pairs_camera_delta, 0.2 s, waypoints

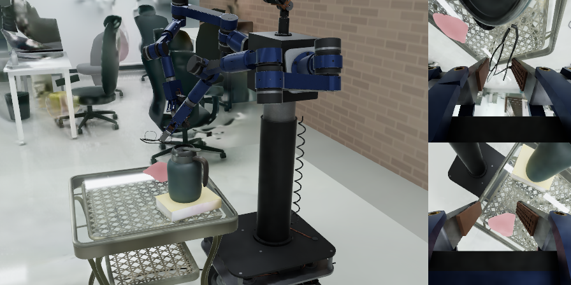R -153 -103 2026, 22 97 13, -60 24 -76, 56. L -192 -27 1735, -58 67 47, -18 46 -87, 35. Base. Camera 887, 0 -94 -34

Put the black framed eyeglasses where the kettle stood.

R: position x=+0 y=+0 z=+0 rotation rx=+0.0 ry=+0.1 rz=+0.1 grip=+2 | L: position x=+0 y=+0 z=+0 grip=-4 | base forward=+0 left=-10 turn_left=-1.1
